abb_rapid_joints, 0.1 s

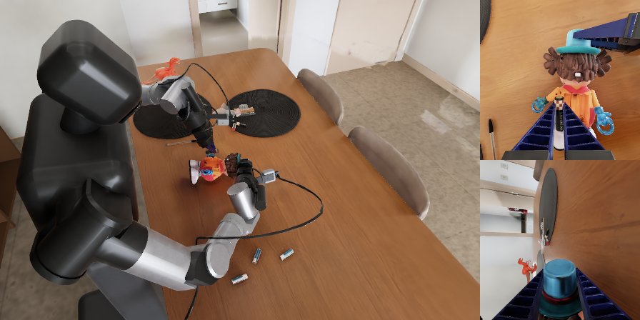R joints -46 -15 49 -65 -99 20 -78, 455 170 69, 43 83 -34, 1 -38 -92, 46. L joints -19 56 -12 -132 50 92 57, 351 242 122, 38 -10 -92, -26 -97 0, 13. Camera 147 -581 931, 24 65 -72, 93 -36 -1
T_ROB_R: MoveAbsJ [-45.6,-14.9,48.7,-64.8,-98.7,19.8,-77.5], vmax, fine, tool0;
T_ROB_R: g_MoveTo 45.8;
T_ROB_L: MoveAbsJ [-18.5,56.3,-12.3,-132.2,49.6,92.3,57.1], vmax, fine, tool0;
T_ROB_L: g_MoveTo 13.2;

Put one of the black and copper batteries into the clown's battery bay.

T_ROB_R: g_MoveTo 37.5;
T_ROB_L: MoveAbsJ [-18.1,56.1,-13.8,-134.3,48.5,91.8,56.4], vmax, fine, tool0;
T_ROB_L: g_MoveTo 0.0;
